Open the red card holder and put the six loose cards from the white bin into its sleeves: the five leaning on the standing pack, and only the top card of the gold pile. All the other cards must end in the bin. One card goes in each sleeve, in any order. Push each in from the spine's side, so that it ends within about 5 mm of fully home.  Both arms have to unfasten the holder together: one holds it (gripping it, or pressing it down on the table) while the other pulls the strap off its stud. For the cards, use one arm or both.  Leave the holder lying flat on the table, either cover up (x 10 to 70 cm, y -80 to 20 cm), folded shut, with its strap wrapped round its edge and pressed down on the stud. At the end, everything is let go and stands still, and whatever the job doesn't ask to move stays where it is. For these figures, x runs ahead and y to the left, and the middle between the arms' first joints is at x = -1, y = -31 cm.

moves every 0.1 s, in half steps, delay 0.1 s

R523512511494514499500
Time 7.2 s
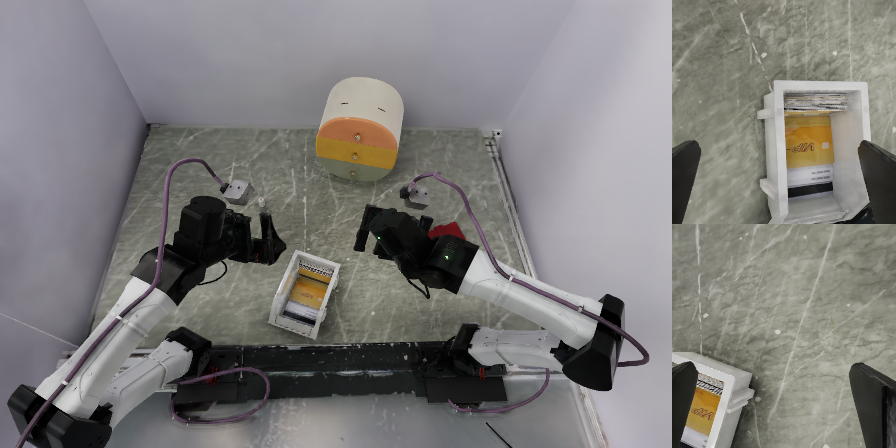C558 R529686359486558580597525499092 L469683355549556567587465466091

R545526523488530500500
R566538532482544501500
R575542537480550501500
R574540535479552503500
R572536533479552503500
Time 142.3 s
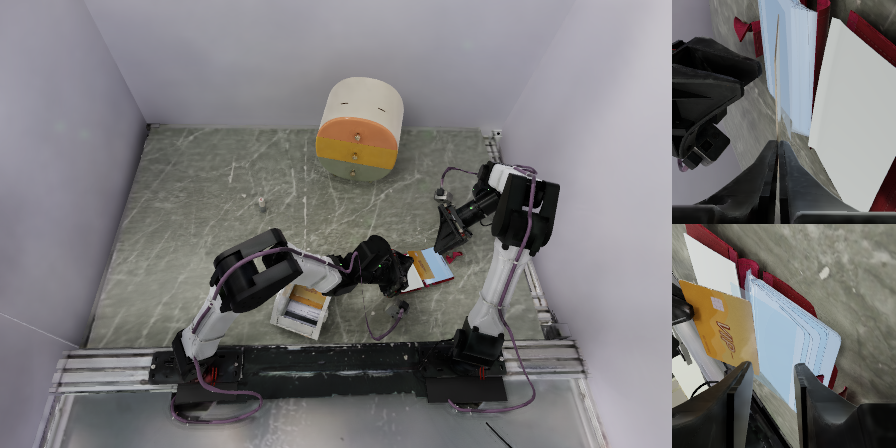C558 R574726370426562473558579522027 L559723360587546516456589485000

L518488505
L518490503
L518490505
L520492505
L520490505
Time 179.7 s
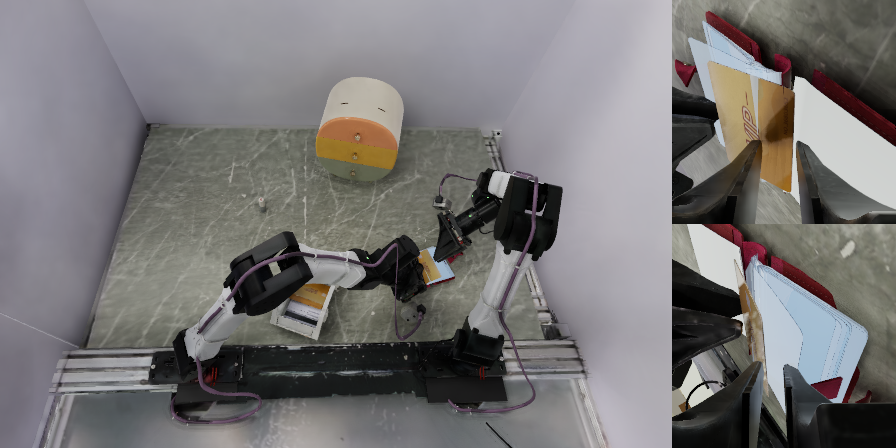C558 R573727365427562473558578522015 L564731357574567511437574477019

L509498505
L512496504
L511492506
L515490506
L515490506
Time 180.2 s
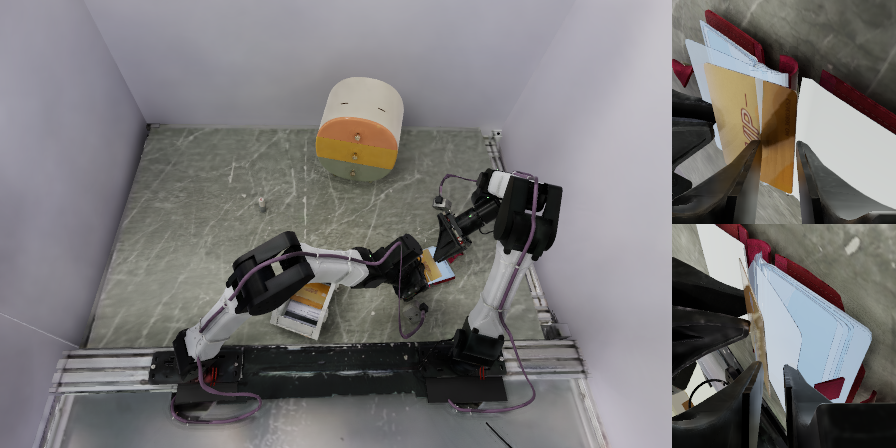C558 R572726364426562472558579521015 L565731358573568511436573476019

L512490504
L510490503
L508490501
L508490501
L508490501
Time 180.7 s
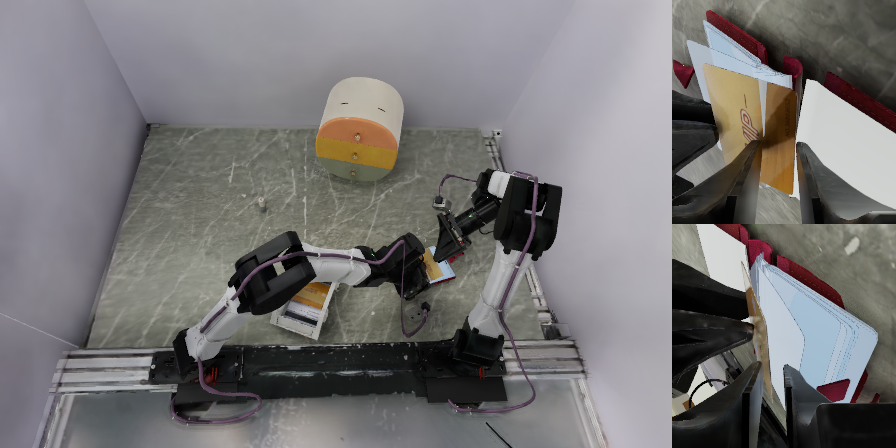C558 R572726364426562472558579521015 L566731358572568511435572476019

L508490501
L506490501
L506490501
L504490501
L504490501
L504490501
L504492501
L504492499
L502492498
L502494498
L502494498
L502494500
L502494500
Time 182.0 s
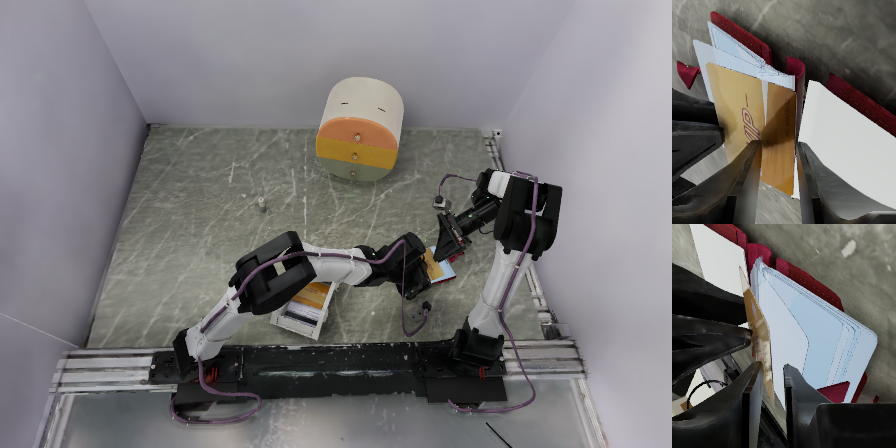C558 R572727364426562473558578522015 L566731358573568511436573476019

L500494500
L500494500
L500494502
L500496502
L500496502
L500496502
R498496498 L500496502
R498494498 L500496502
R496492497500500500509 L500496502
R494490497500500500509 L500496502
R496490497500500500507 L500496502
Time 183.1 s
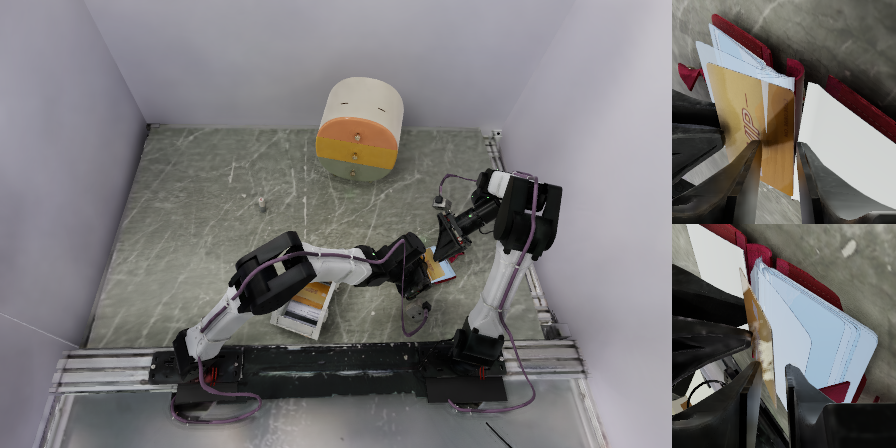C558 R572726364426561473558579521022 L566731358573568510436573476019

R498494498
R498494498 L502496500
R498494498 L504494501
R498494498 L506494503
R500494498 L508494503
R500494498 L508494503
R500496498 L506498501
R498496498
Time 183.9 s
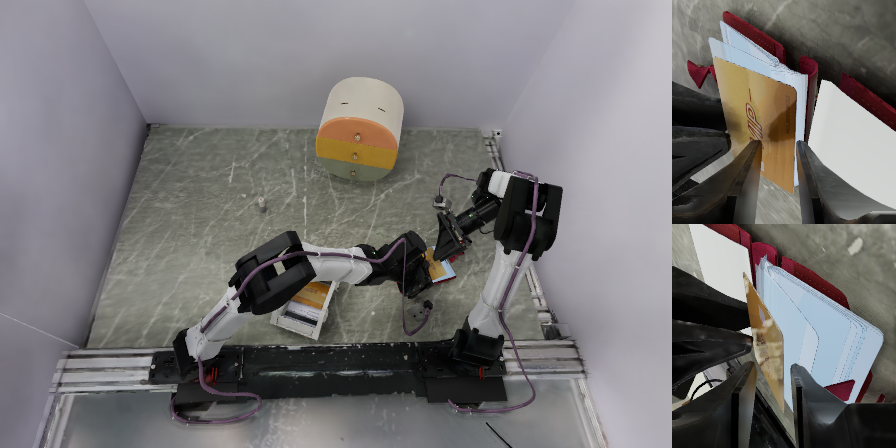C558 R572726364426562473558578522023 L568729359574566511437574477019

R498498498 L498506498
L498506498
L498508498
L500506498
L500506500
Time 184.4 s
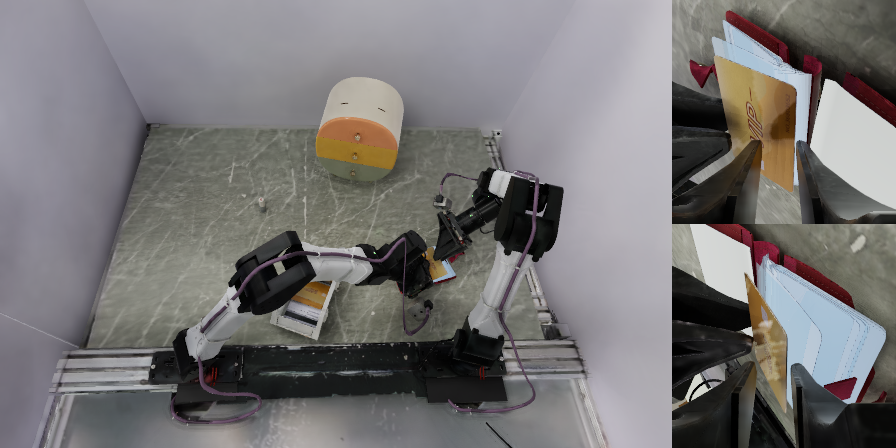C558 R572726364427562473558578522023 L568729359574567511437574477019

L500506498
L498508498
L498510498
L498510498
L498510498
L500508500
L504506501
L506506501
L508504501
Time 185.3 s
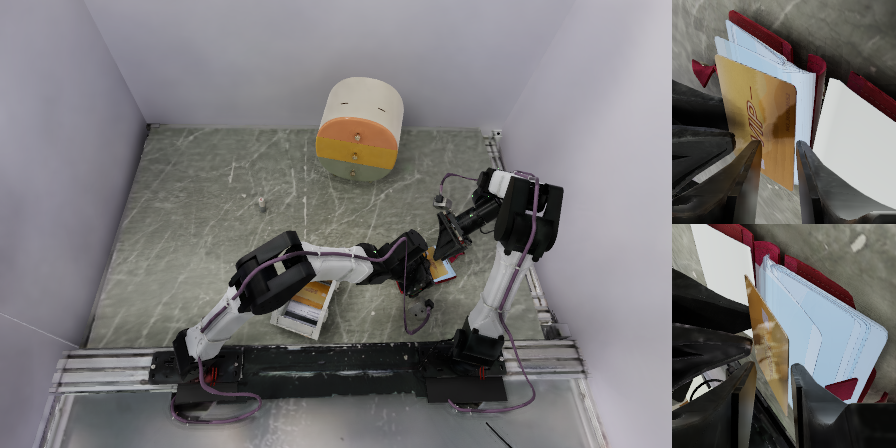C558 R572726364427562473558578522023 L568728359574567511437574477019

L504504501
L502506500
L500506498
L500506498
L500506498
L500506500
L500506500
L500504500
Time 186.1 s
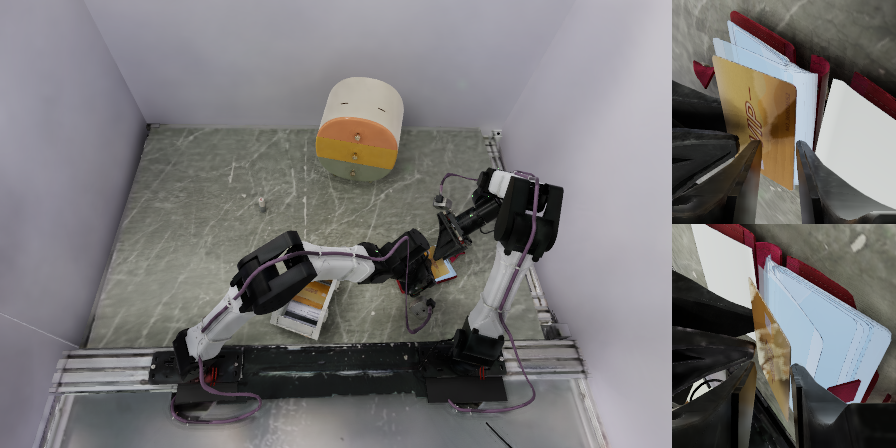C558 R572726364427562473558578522023 L569728359574567511437574477019

L500504500
L498504500
L498504500
L498504500
L498504500
L494502499
L490500497
L477486493
L464472487
L448448480499500506500
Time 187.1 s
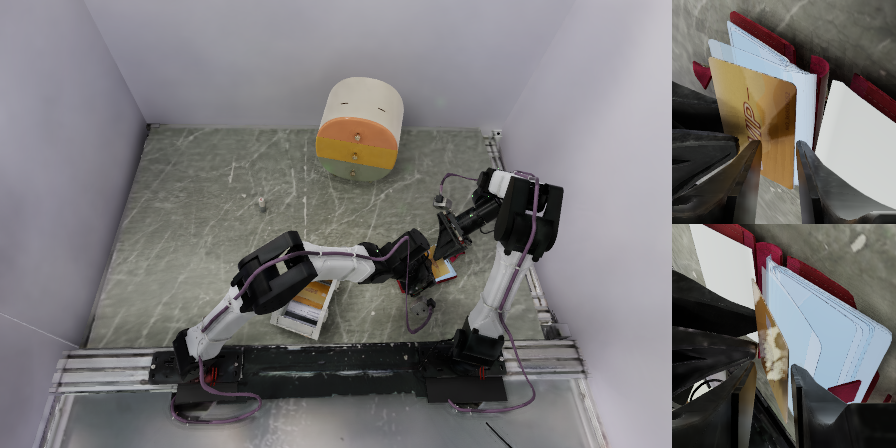C558 R572726364427562473558578522023 L567730358572568510435572476019

L445408478499500506500
L443382478497500508500
R500490498 L436378479497498508494
R500480498 L426392479497496510494
R501474496 L428414482496496512495
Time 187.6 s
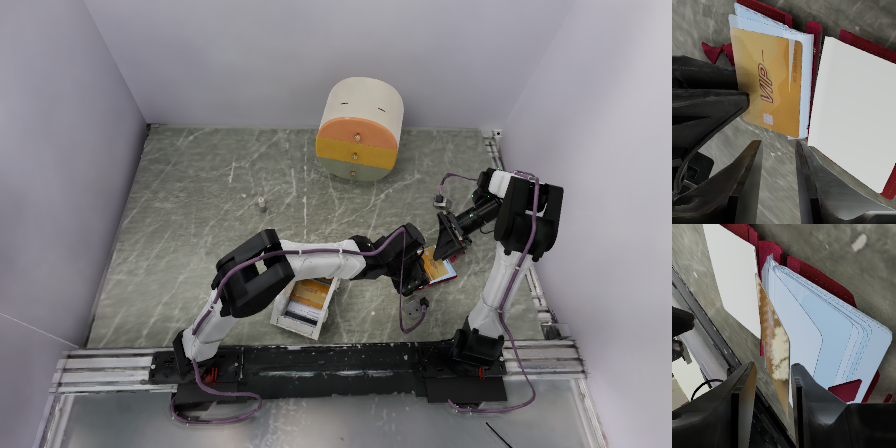C558 R572725364426562473558578521023 L559716355569572509432569475014

R495464495501500496500 L413440484494482513500
R489458494505500493500 L397460485492470513500
R488460496505500493500 L405476488492468511500
R483464491506500489500 L403478488493462509500
R479470491504500484500 L404474490495458505500
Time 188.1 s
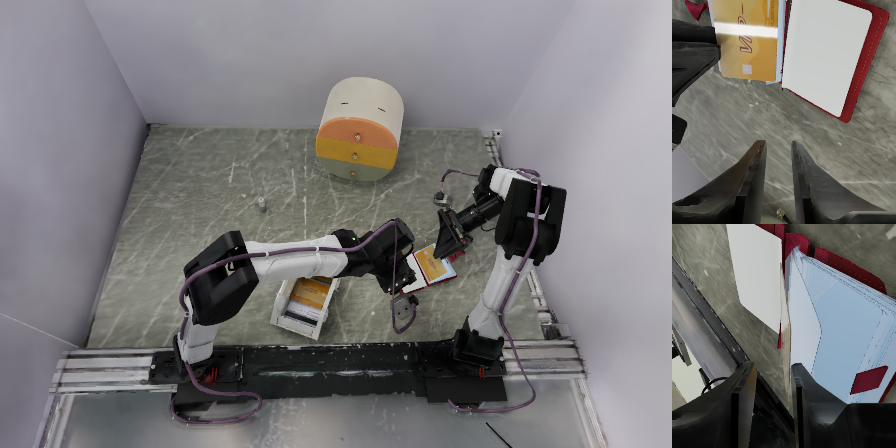C558 R571721364427564474560577523023 L547710353563577513430563467014

R483478490504500484500 L412480491495462503500
R482484495509500479500 L406476491495460503500
R484490498512500475500 L407474489495458503500
R488496498509500477500 L415478488495462503500
R495500505509500481500 L407480485495460503500
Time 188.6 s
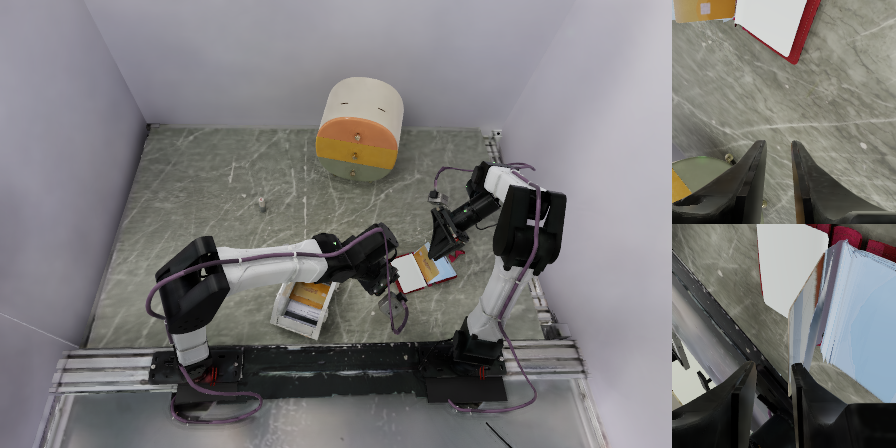C558 R566716360432569475565572523023 L532708352555580524436559451014

R505506511508500487500 L401482486493458503500
R509510509505500491500 L409488485495462505500
R509508507505500491500 L405486484495460505500
R509508507505500493500 L401486486495458505500
R509506507507500493500 L407492485495462505500
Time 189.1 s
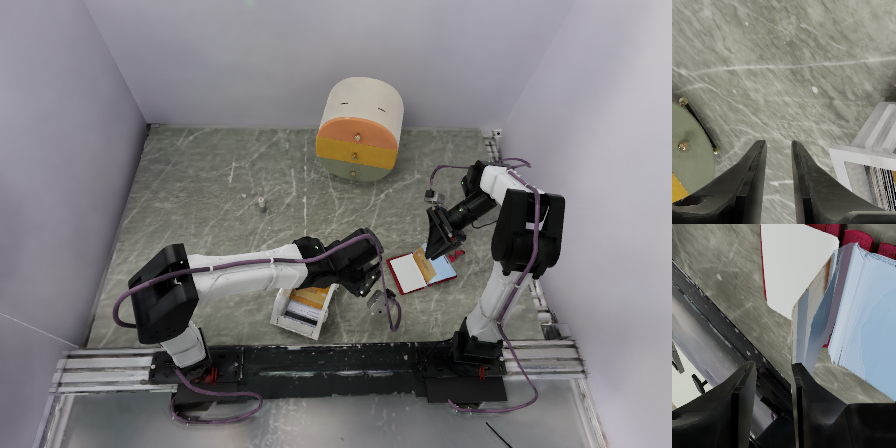C558 R565716361435572476568569524023 L517706350545583534447555436014

R507504507507498495500 L401490484495460505500
R505502505505498497500 L405490486495460505500
R504500503 L405496486495462507500
R502498502 L425496487495470505500
L435498489497474504495
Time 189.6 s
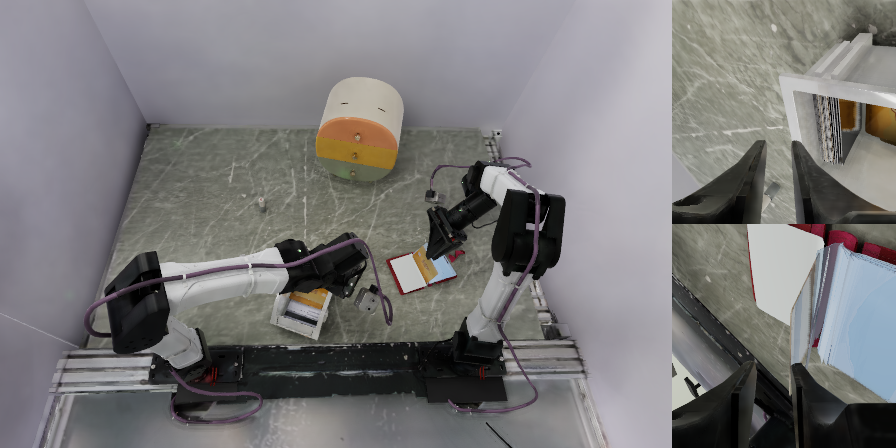C558 R566716361437574476570567525023 L505705348535585539458552425014

L439500489497476504495
L439498489497478504500
L443496492497480504500
L449494493500482502500
L450498495500482502500
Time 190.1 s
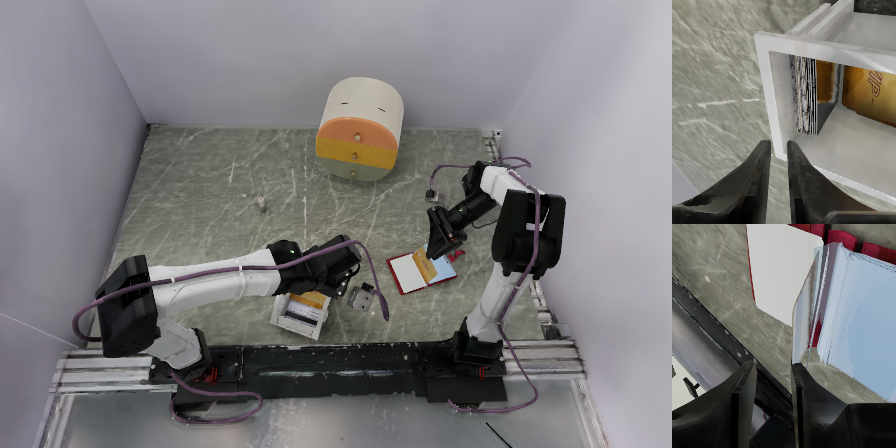C558 R566716361437574477570567526023 L499704347530586540464549421009

L450498495500482502500
L452498497500482502500
L454498497500484502500
L460498498500486502500
L464498497502490502500
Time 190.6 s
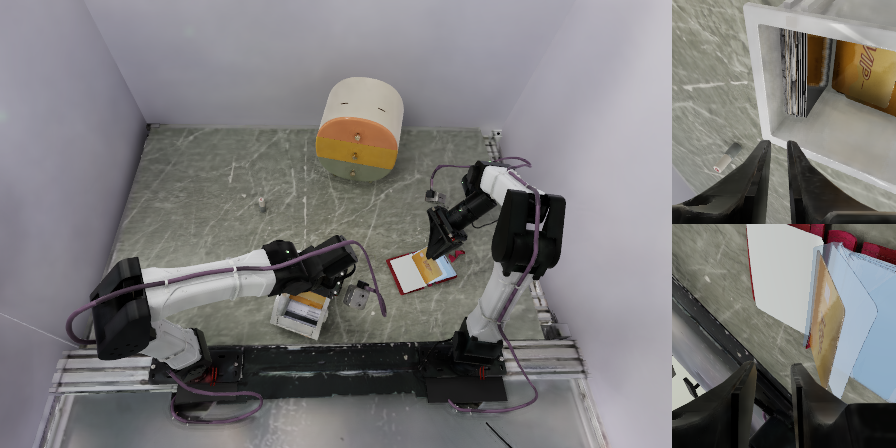C558 R566716361437574477570567526023 L495704346527587541468548419009

L470498498502492500500
L472498498502492500500
L474498498502492500500
L476496499502492500500
L478496499502494500500
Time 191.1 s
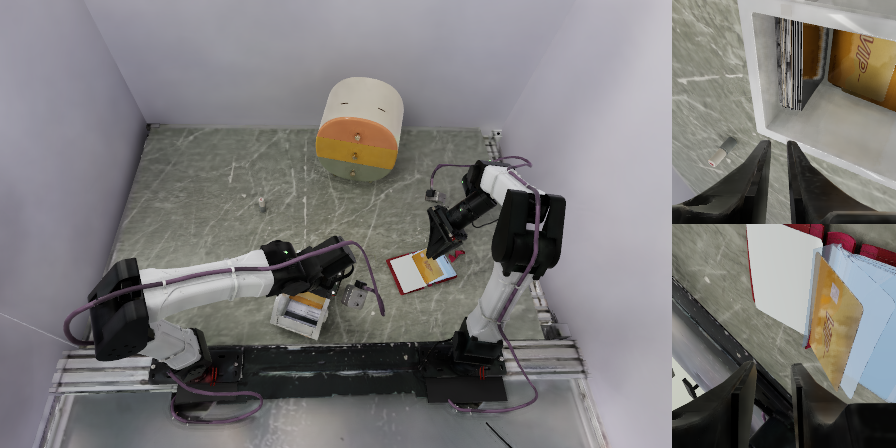C558 R566716361438575477570567526023 L494704346526587542469548418009

L486498500
L492500501
L498504502
hold
hold
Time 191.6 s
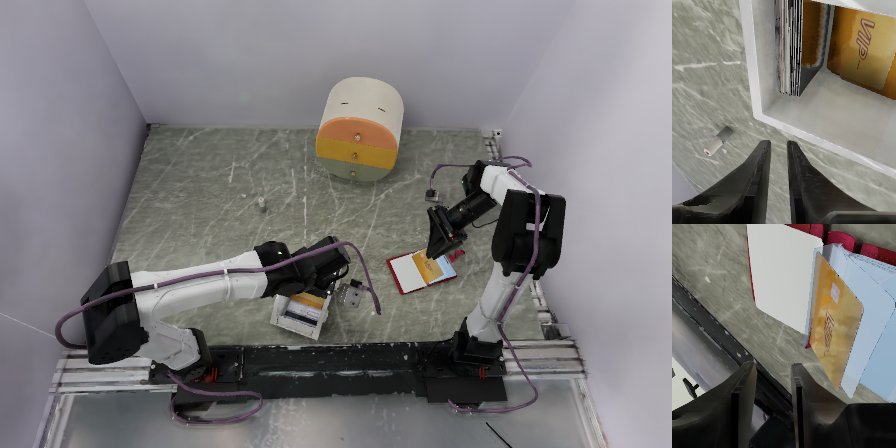C558 R566716361437574477570567526023 L491704346525587543471549418009

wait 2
R527502510496500514500 L503522505
R552504520490500529500 L505544511
R558526520488500531500 L508560515
R547554509484500530500 L518564519
R504550484487496522500 L525552520501504494500
R477534480492496515500 L528542518503506492500
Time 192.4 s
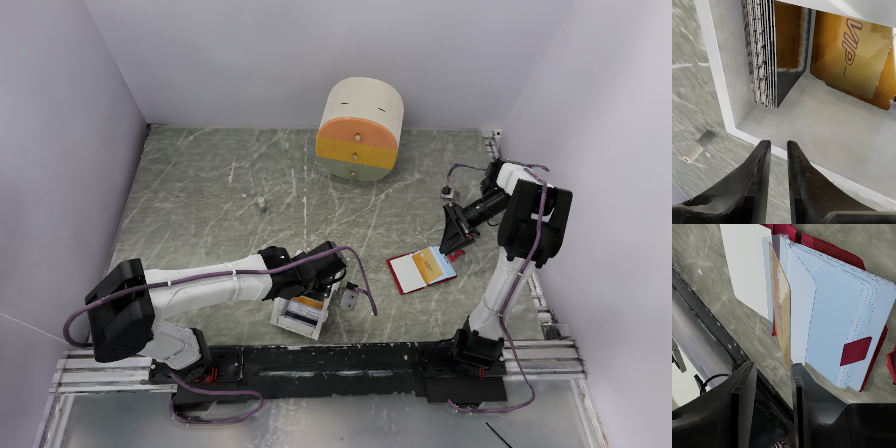C558 R575720366429567476563575522023 L489713347521588542471547416009

R460516482497498510500 L528532516503506492500
R453512477497498506500 L528532514503506494500
R454496483500500498500 L525524510501506494500
R455480488505504491500 L521516507501506496500
R453474489509506481500 L518506505501506496500
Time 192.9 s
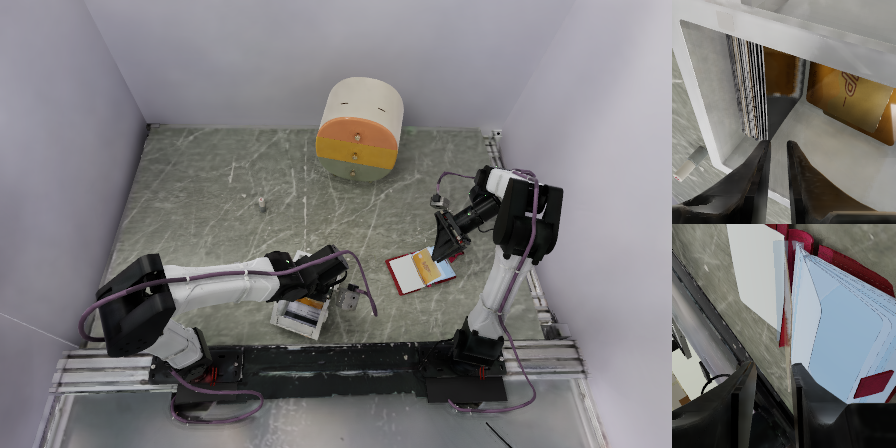C558 R569721362428564472559577523023 L490719349522587543473548417009

R450480485510506475500 L518502505501506496500
R448496484511508467500 L516504502501506496500
R452512483510508461500 L516504502500506498500
R458530486511510455500 L514504502500506498500
R463540493513510453500 L508504499
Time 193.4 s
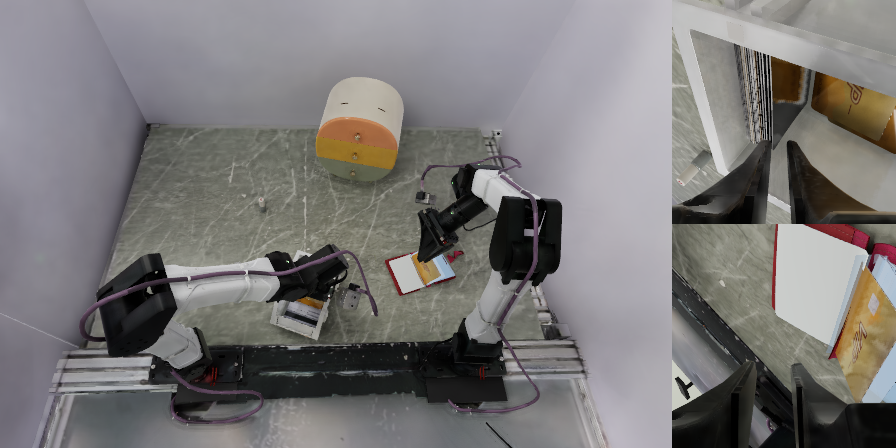C558 R557715357441577478571563531023 L491719350524587544472549417009

R468552497512512455500 L506500499
R473560502512512459500
R487550508510514469500
R496536514509512477500
R521500521505512495500
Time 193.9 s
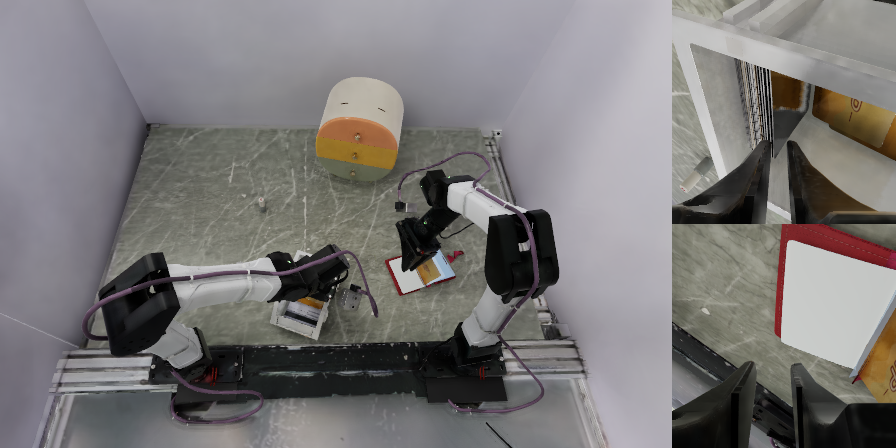C558 R550721354457588481581547534023 L492719350525587543471549418009

R539474526499510508500
R564472533495506521500
R578478535490502531500
R572496522485496534500
R567510510479492535500
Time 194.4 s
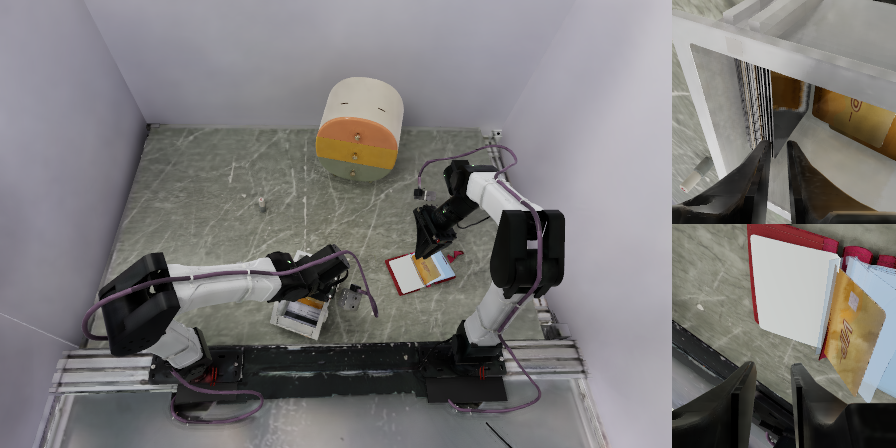C558 R563715362448584485579554527023 L492719350525587543471549418009

R558506504480490538500
R551500507485492536500
R542500504487494533500
R531506498488494527500
R521510495489494523500
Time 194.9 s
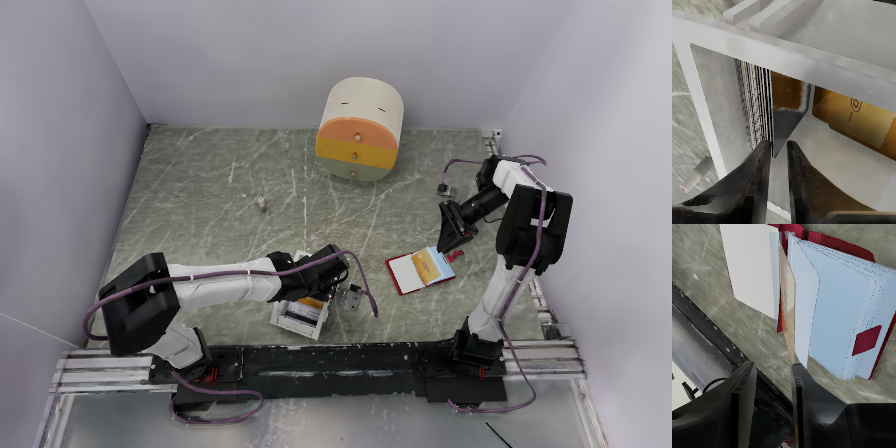C558 R574716366435573478568569525023 L492719350525587543471549418009

R517514494489496521500
R515516496490498517500
R513516496490500515500
R512516498490500513500
R512516498490500513500
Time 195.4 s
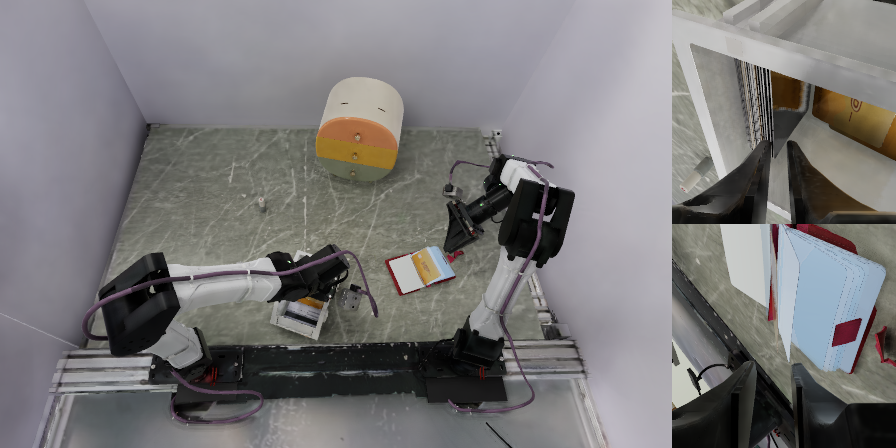C558 R577717366431568476563573525023 L492719350525587543471549418009

R512518500490502515500
R508516497490502513500
R503514494490502511500
R499510492491502507500
R497510493491502507500
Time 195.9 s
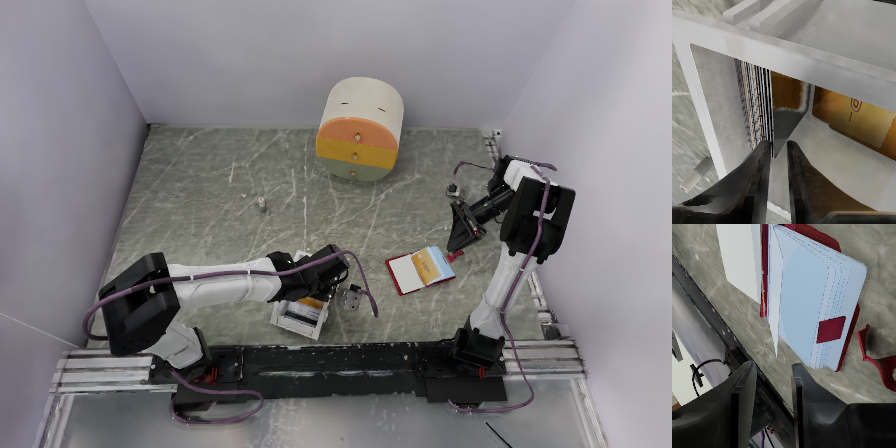C558 R580718367428565475560576525023 L492719350525587543471549418009

R497510493491502507500
R499510494491502505500
R501506496495502503500
hold
hold
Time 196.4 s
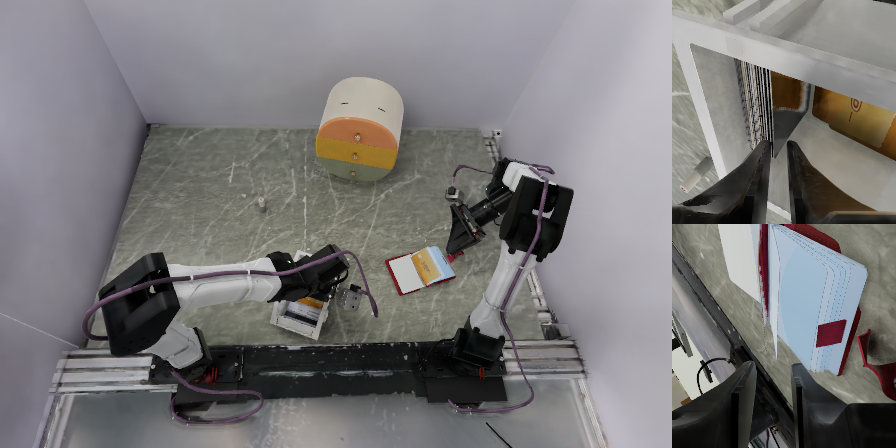C558 R579719367426562473558578522023 L492719350525587543471549418009

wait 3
R489508494 L500500502
R479514491
R472522486 L501500504
R469526490 L501502504
R468520497505500497500 L501504504
